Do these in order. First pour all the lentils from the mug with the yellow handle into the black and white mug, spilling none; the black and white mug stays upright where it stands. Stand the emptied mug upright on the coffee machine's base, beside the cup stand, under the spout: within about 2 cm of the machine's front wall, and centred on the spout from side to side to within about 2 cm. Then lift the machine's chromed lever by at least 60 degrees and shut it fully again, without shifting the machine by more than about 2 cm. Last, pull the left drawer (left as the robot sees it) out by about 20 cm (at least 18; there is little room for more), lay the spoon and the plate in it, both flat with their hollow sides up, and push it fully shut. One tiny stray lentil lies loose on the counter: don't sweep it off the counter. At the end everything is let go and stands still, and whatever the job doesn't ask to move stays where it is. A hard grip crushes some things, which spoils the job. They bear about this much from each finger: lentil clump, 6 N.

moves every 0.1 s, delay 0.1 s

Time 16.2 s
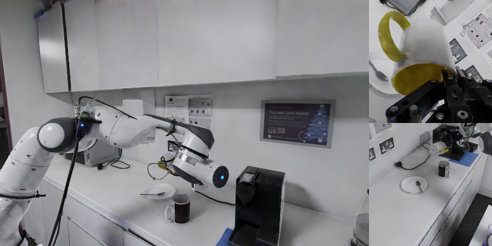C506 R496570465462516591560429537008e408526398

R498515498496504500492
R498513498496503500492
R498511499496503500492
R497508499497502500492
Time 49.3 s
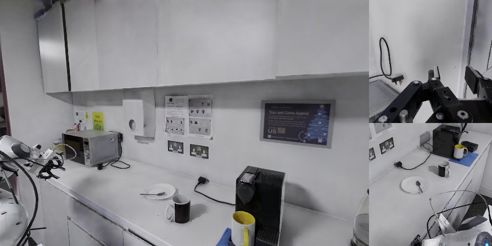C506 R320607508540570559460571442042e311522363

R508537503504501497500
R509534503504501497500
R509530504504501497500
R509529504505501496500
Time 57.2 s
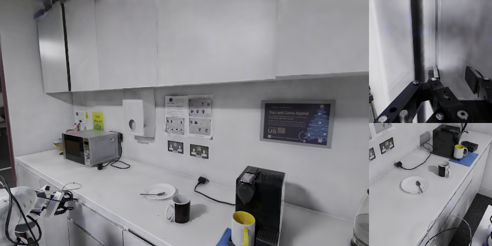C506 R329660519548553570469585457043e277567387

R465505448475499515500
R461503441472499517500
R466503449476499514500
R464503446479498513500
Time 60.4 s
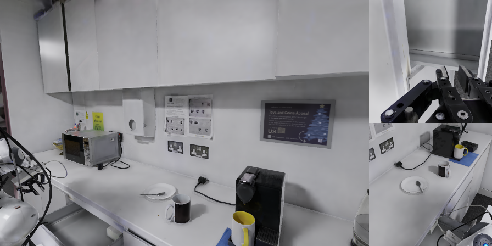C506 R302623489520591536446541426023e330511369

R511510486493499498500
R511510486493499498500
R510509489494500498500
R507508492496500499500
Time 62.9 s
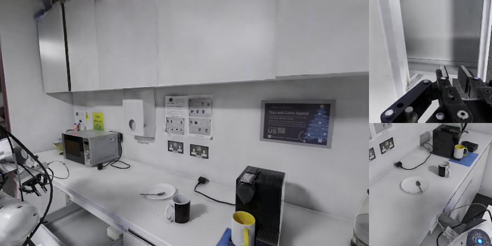C506 R308623488520593531440536429023e332510370

R558475561496544523500e531487556
R579479568494552525500e539488566
R602486570493558526500e545491573
R625495566492563526500e551495577
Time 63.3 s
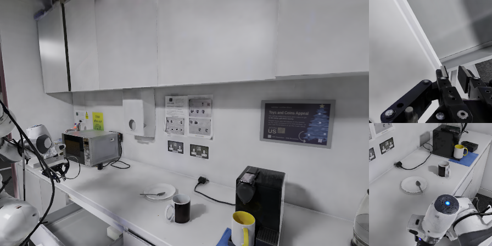C506 R328612504513596525409522464023e339507379

R591504546492545519500e539499561
R605511537492547517500e541503559
R621516527491553516500e543507557
R651518515491561515500e548511556
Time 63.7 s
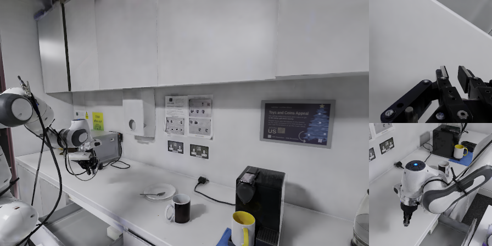C506 R363610517504598518401501515023e351506394

R616518509492545511500e537511545
R621523497491545509500e538514545
R622526485491548508500e538516543
R635526471490552506500e541518541
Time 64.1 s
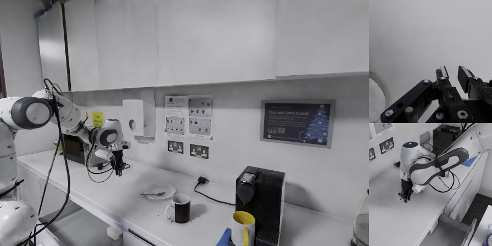C506 R404612517500599512422493562023e362508404

R602522476492538504500e532516533
R594522471492534503500e530517531
R580520470492531503500e526516528
R572518469492529502500e524516525
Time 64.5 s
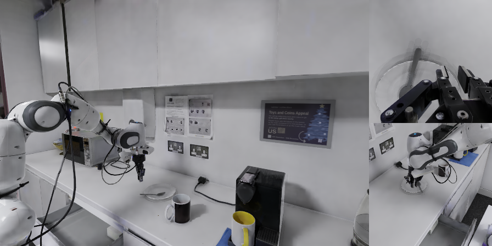C506 R438616506501600507454494589023e371511410

R556515475493522501500e519514522
R532514487494514501500e514511518
R514512496496508502500
R504511501496504502500
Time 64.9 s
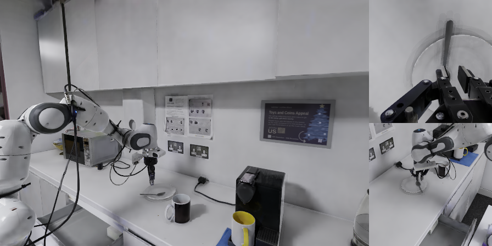C506 R454617499501600503473497596023e375513413

R502511500496503502500
R502511499496502501500
R502511499497502501500
R503510499497501501500
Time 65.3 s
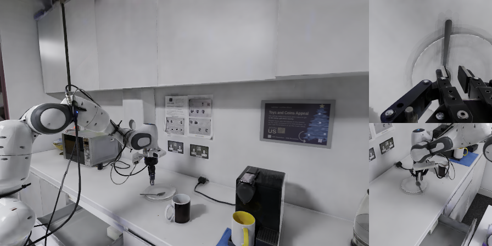C506 R454618499500600502475498597023e376514414

R503507499
R503504500
R502500499
R501498498
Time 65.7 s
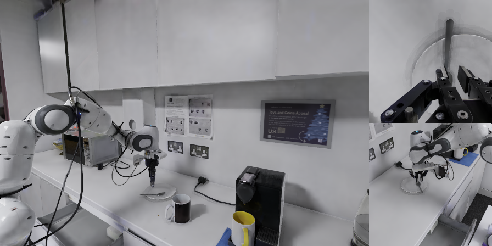C506 R455621499499600500476500597023e377515416

R501498498
R500498498
R499499498
R499499498
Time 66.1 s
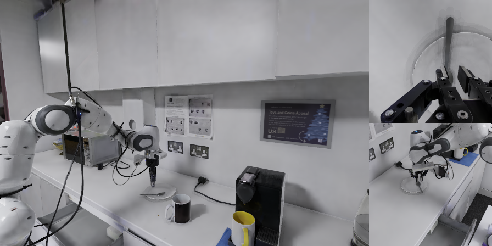C506 R455620499500600500476500597023e377515417

R498499498
R498499498
R498499498
R499499498
R499499498
R499499498
R499499498
R499500498
R499501498
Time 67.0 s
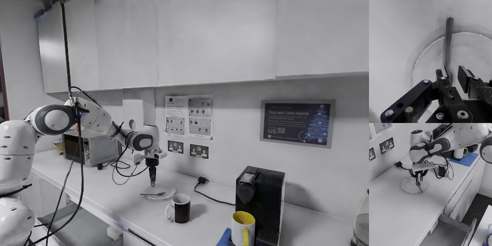C506 R455620499500600500476500597023e377515416

hold
hold
hold
hold
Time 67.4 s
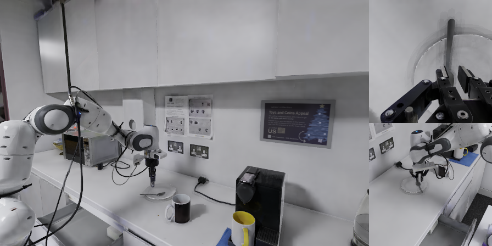C506 R455620498499600499476500597023e377515416

hold
R501510502
R501521502501501500500
R502532503
R504540505501502499500
R505538507
R505533508
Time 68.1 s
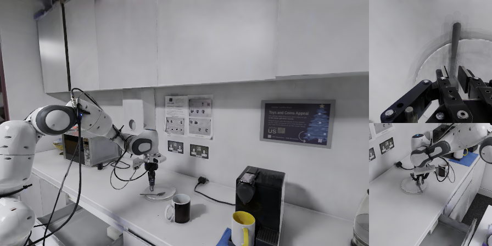C506 R454627497499600498476501597023e378516417

R505526509
R505521509502502500500
R504515509503502500500
R504511508503502500500
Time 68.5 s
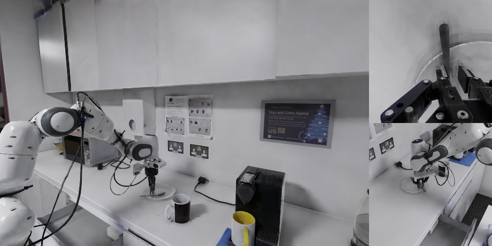C506 R454633497500600498476502597023e379517420

R504508508503502500500
R503507507502502500500
R503507507502502501477
R503507507502502501477
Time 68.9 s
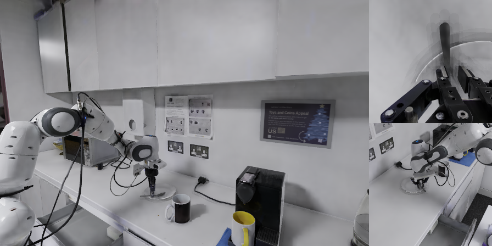C506 R454634497500600498476502597021e379518420

R503506507502502500480
R504504506501501500490
R500492503500500500492
R498481501500500500492
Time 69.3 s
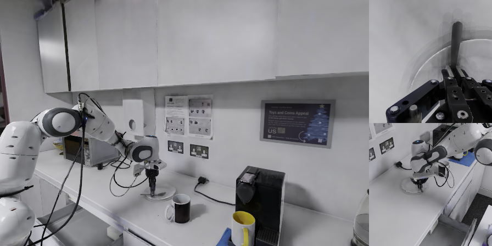C506 R455635498500600500478500597007e379518420

R483465497500499500492
R468450492
R460447488499498501492
R458450483
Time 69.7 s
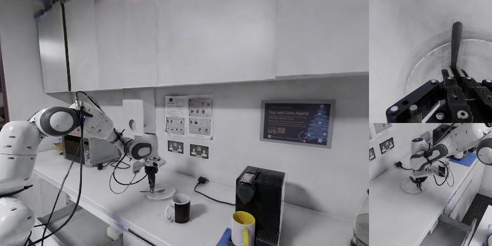C506 R452629500500600502477498597007e378516418

R468464481
R479479481
R488489483497500499493
R492494485496500499492
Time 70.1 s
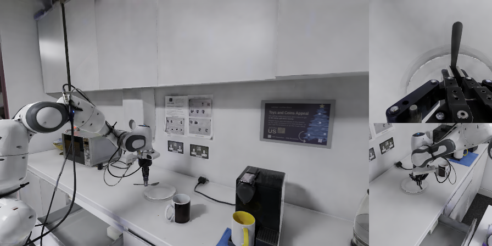C506 R445620499499600503476497597007e373512412

R494494487496500499492
R494493489497500499492
R494492491
R495493493
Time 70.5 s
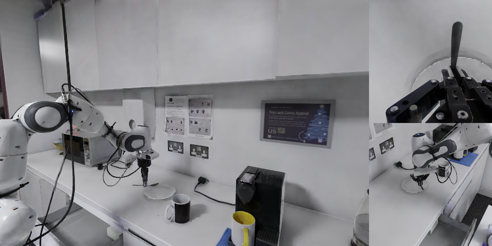C506 R444620497500600500475500597007e372511410

R497495495
R499498497
hold
R502502500
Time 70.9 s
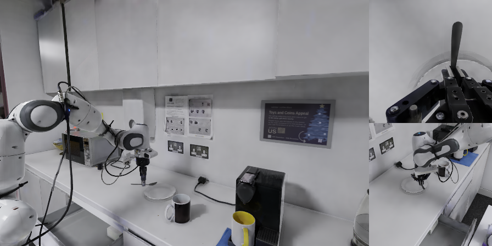C506 R443618496500600500475500597007e371511408

R502502501
R502501502
R502501503
R502501503
R502501502
R502501502
R502501502
R502501502
R502501502
R502501503
R502500503
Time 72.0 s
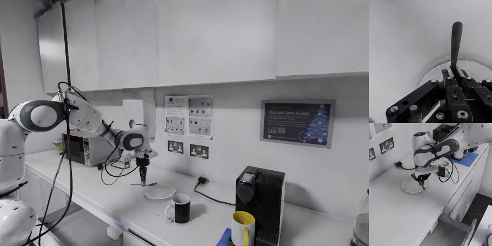C506 R443618495500600500476500597007e371511408

R502500502
hold
hold
hold
